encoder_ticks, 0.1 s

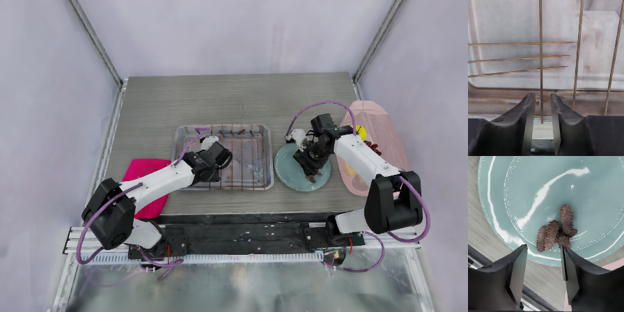R joints 9 80 53 -51 -13 -38, 239 -251 75, 16 24 -96, 76 -65 -4, 41. L joints -47 83 53 -37 -23 -40, 234 118 76, 52 -1 -85, -5 -100 -2, 17. Camera -154 37 941, 47 -1 -88, -5 -100 -1
2148,2962,2655,1465,1906,1610,41,1509,2994,2646,1631,1789,1594,17

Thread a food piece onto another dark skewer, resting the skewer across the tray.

2185,3048,2731,1433,1984,1645,40,1540,2945,2668,1582,1828,1684,18
